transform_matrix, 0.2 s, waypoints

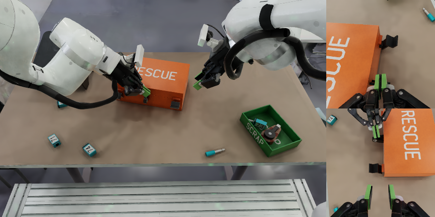R 458 -125 171, 13 56 -82, 97 -23 -1, 29. L 486 48 97, -1 -69 -73, -100 2 0, 0. Camera -135 12 713, 66 -3 -75, -2 -100 2
right matrix: 0.193 0.973 0.128 0.458 0.794 -0.232 0.562 -0.125 0.577 -0.007 -0.817 0.171; gripper: 0.029
left matrix: -0.015 -1.000 -0.014 0.486 -0.727 0.021 -0.686 0.048 0.687 0.000 -0.727 0.097; gripper: 0.000

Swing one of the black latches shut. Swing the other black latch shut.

right matrix: 0.192 0.973 0.131 0.437 0.793 -0.233 0.563 -0.092 0.578 -0.004 -0.816 0.174; gripper: 0.023
left matrix: -0.017 -1.000 -0.015 0.475 -0.727 0.022 -0.687 0.065 0.687 -0.001 -0.727 0.114
